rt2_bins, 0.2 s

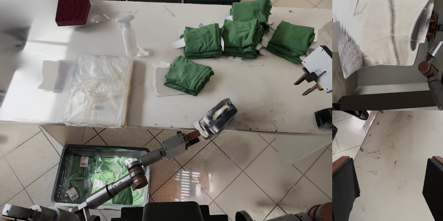R 486 -521 220, -16 40 -90, 93 37 0, 42. L 367 -132 32, 39 -92 8, -3 7 100, 72. Camera -1 18 1033, 44 -3 -90, -3 -100 1

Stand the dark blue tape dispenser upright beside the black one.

0 128 129 128 128 127 128 105 125 140 136 132 123 130 0
